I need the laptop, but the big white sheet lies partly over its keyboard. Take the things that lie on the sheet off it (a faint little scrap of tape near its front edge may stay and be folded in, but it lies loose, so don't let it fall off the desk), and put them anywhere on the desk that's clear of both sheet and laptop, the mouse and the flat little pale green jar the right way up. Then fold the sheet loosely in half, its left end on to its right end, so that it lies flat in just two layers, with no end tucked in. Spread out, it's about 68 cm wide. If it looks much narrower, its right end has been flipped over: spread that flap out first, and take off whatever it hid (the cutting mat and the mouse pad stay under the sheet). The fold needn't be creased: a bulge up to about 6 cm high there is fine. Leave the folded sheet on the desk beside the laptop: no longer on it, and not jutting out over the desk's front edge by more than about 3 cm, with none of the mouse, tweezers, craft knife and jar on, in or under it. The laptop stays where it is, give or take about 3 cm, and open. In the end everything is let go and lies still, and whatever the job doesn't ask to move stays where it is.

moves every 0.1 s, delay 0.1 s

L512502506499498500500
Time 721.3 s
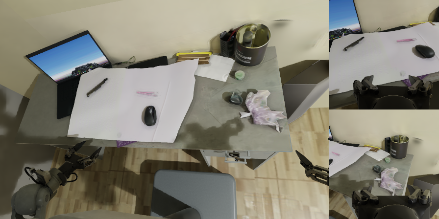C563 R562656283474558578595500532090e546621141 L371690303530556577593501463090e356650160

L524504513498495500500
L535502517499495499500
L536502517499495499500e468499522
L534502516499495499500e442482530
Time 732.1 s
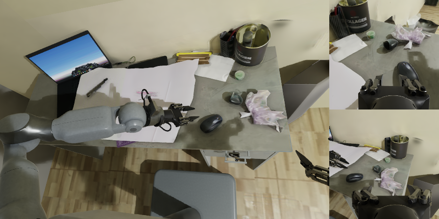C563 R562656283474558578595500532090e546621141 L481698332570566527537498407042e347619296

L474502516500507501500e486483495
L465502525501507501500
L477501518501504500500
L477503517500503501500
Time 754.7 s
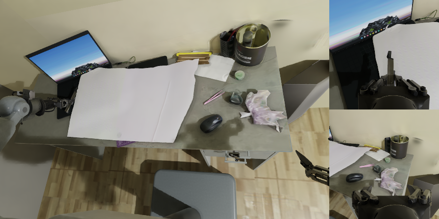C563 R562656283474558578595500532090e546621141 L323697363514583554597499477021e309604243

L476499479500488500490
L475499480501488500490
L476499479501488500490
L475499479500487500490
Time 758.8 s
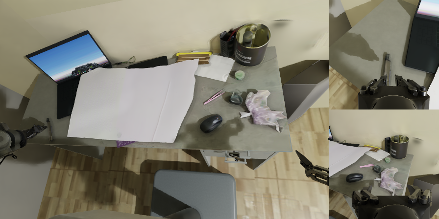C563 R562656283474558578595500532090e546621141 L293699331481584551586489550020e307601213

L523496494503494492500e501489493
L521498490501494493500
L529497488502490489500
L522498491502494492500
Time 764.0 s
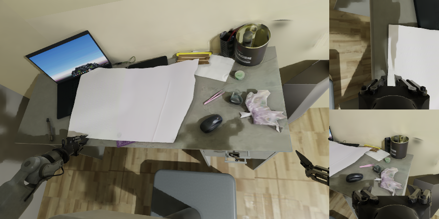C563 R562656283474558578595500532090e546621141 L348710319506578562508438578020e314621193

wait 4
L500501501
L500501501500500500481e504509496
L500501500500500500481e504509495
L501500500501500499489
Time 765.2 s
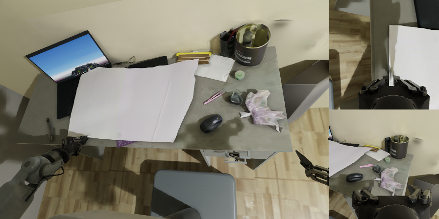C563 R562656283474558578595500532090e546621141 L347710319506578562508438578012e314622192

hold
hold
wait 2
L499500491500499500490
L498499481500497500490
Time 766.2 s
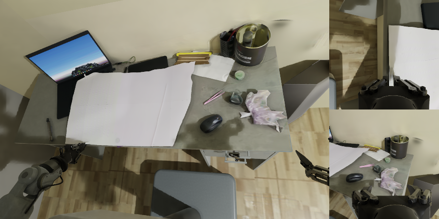C563 R562656283474558578595500532090e546621141 L346710308502578562503438578012e321623179

L499498477500497500490
L499499478
L499498489500499500525
L500499496500499500525
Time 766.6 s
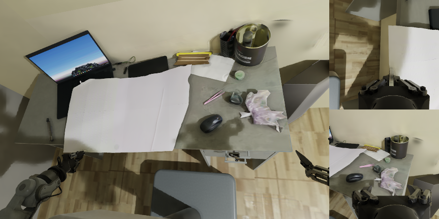C563 R562656283474558578595500532090e546621141 L345709300501578562501438578015e326622171

L500499500500500500520
L500500500500500500506
hold
hold
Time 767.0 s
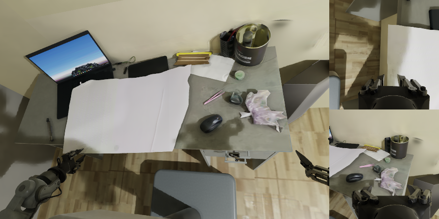C563 R562656283474558578595500532090e546621141 L346709300501578563501437578035e327622170

hold
L497500500505497501505
L494501500509495503505
L494503497512493503500
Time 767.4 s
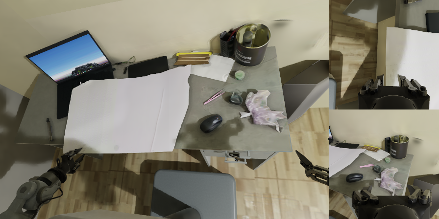C563 R562656283474558578595500532090e546621141 L344709301496573568500432574039e330623167

L494501499515491503500
L493503498516490503500
L493503499516491503500
L493505499515491503500
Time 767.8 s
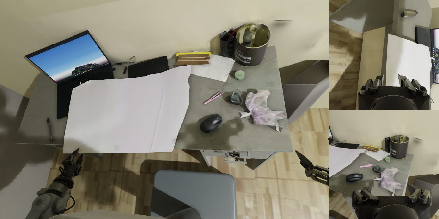C563 R562656283474558578595500532090e546621141 L340708301482554582496416554039e341630160

L493504501515491503500
L493504502516491503500
L491504503516491503500
L491506504515491503500
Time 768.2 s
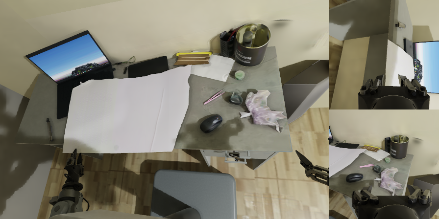C563 R562656283474558578595500532090e546621141 L337708302469532590496405532039e352641157

L491505505514491503500
L495505504509494501500
L496504504507495501500
L495501505508495502500e506516510
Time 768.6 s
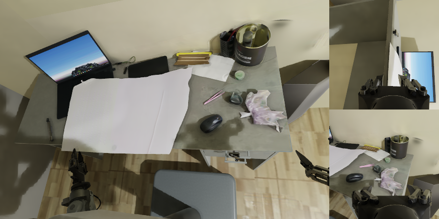C563 R562656283474558578595500532090e546621141 L334709304459515590497401516039e361652159

L497503504508496502500e504516511
L497503504507497502500
L496503504507496501500
L496502505507495502500
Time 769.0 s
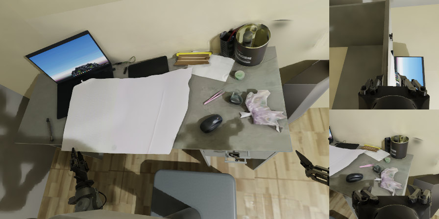C563 R562656283474558578595500532090e546621141 L332709305453504588499400504039e363658162

L498502504505497501500e499511511
L500502502e493503506
hold
hold
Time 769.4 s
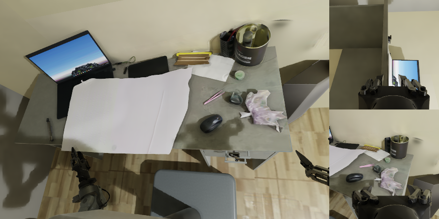C563 R562656283474558578595500532090e546621141 L331709306451500587500400500039e364661165

hold
hold
hold
hold
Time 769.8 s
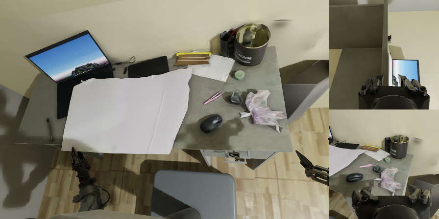C563 R562656283474558578595500532090e546621141 L331709306451499587500400499039e364661165

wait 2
L498501502500500500493
L496501504500500500493
L495501504500500500495
L495500504
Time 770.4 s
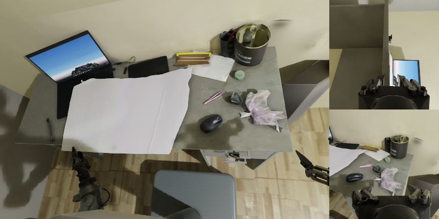C563 R562656283474558578595500532090e546621141 L330710307451500587500400499034e363661166

L495500504e489499506
L495500504e488499506
L498500503
L499501501500500500467
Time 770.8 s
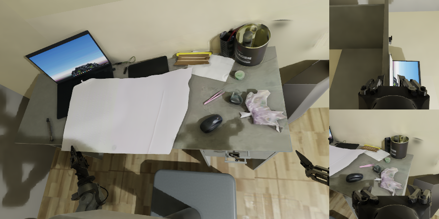C563 R562656283474558578595500532090e546621141 L329710309451500587500400500034e361661167

L499500500500500501467
L500499500500500501479
L500499500500500500492
L500499501500500500492
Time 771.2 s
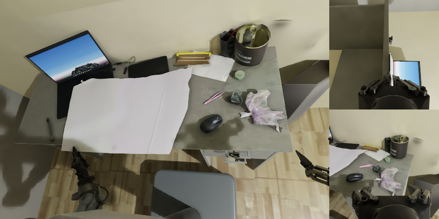C563 R562656283474558578595500532090e546621141 L328710309451500587500400500009e361661168

L500499501500500500492
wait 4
L501485500501500508492
L501471500501500516492
L503466500501500518492
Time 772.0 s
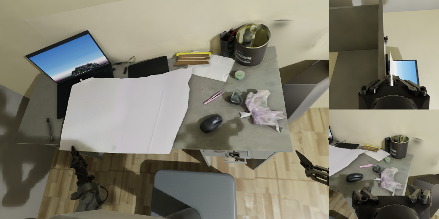C563 R562656283474558578595500532090e546621141 L329704309451493587512401499009e360661167

L505466500502500518492
L507467500502501518492e511501494
L508468500501501519492e516502493
L507469499501499518492
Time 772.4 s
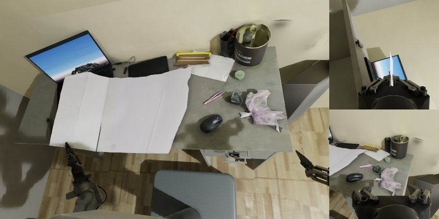C563 R562656283474558578595500532090e546621141 L332690310456478587540408497009e360660166

L508468500502499518492
L513469501502500518492e514503495
L515470501501501518492e521505494
L514471501502500517492
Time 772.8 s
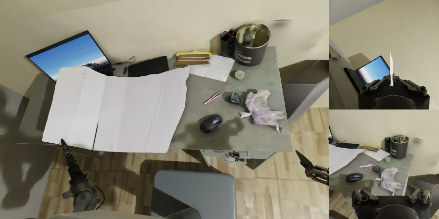C563 R562656283474558578595500532090e546621141 L337677310465465587563423495009e364660165

L515470502502500518492
L519473501501500518492e518505496
L522473500502500518492e529508495
L522474500502499517492
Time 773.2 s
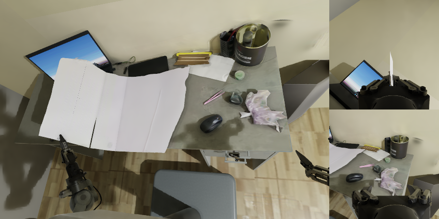C563 R562656283474558578595500532090e546621141 L346666311477455586582444493009e369661163

L524474501502500518492
L528476500502500518492e518505499
L529479500502500518492e523506498
L529481500503500517492
